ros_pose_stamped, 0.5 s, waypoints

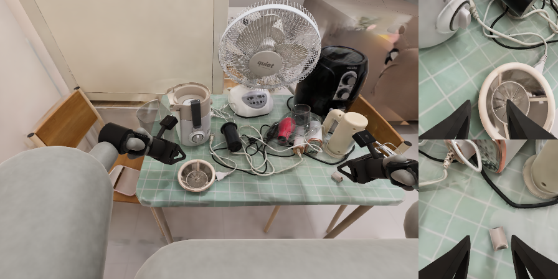R 465 -390 85, 60 21 -77, 33 -94 0, 41. L 512 157 92, 34 -59 -73, -61 -73 31, 35. Base. Camera 63 59 632, 70 0 -72, -1 -100 0
right_pose: {position: {x: 0.4648, y: -0.3900, z: 0.0846}, orientation: {x: -0.928, y: -0.158, z: -0.334, w: 0.056}}
right_gripper: {position: 0.0409}
left_pose: {position: {x: 0.5125, y: 0.1566, z: 0.0919}, orientation: {x: 0.891, y: -0.267, z: 0.267, w: 0.253}}
left_gripper: {position: 0.0354}
base: {forward: 0.0000, left: 0.0000, turn_left: 0.000}

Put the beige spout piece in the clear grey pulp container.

right_pose: {position: {x: 0.4698, y: -0.4019, z: 0.0236}, orientation: {x: -0.926, y: -0.172, z: -0.331, w: 0.059}}
right_gripper: {position: 0.0404}
left_pose: {position: {x: 0.5135, y: 0.1582, z: 0.0944}, orientation: {x: 0.891, y: -0.267, z: 0.268, w: 0.253}}
left_gripper: {position: 0.0361}
